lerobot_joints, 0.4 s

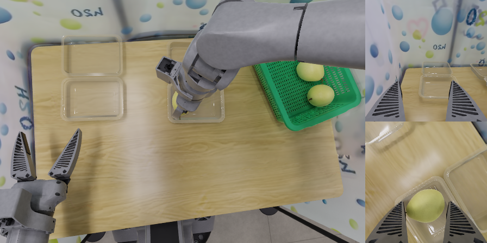R joints 63 -24 -132 -103 123 -53 -13, 427 -87 46, 1 2 -100, 83 -56 -1, 105. L joints 128 -3 -8 -163 -5 18 -6, 339 256 157, 92 -1 -39, -1 -100 0, 119. Base. Camera 290 -6 712, 11 -11 -99, -7 -99 10
{"right_j1.pos": 63.1, "right_j2.pos": -23.6, "right_j3.pos": -132.0, "right_j4.pos": -102.6, "right_j5.pos": 123.3, "right_j6.pos": -53.0, "right_j7.pos": -13.1, "right_grip.pos": 87, "left_j1.pos": 128.1, "left_j2.pos": -3.4, "left_j3.pos": -8.2, "left_j4.pos": -163.0, "left_j5.pos": -5.1, "left_j6.pos": 17.6, "left_j7.pos": -6.4, "left_grip.pos": 99, "forward.pos": 0.0, "left.pos": 0.0, "turn_left.pos": 0.0}

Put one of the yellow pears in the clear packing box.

{"right_j1.pos": 65.1, "right_j2.pos": -24.1, "right_j3.pos": -131.7, "right_j4.pos": -103.2, "right_j5.pos": 124.6, "right_j6.pos": -54.7, "right_j7.pos": -13.0, "right_grip.pos": 89, "left_j1.pos": 128.1, "left_j2.pos": -3.4, "left_j3.pos": -8.2, "left_j4.pos": -163.0, "left_j5.pos": -5.1, "left_j6.pos": 17.6, "left_j7.pos": -6.4, "left_grip.pos": 99, "forward.pos": -0.3, "left.pos": -0.2, "turn_left.pos": 0.0}
